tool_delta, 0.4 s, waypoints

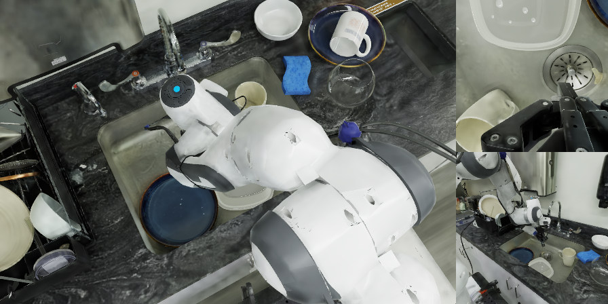R -45 999 453, 15 98 16, -97 17 -17, 0. Camera 999, 0 92 38, 100 0 0

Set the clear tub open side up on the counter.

R625567509542507475499
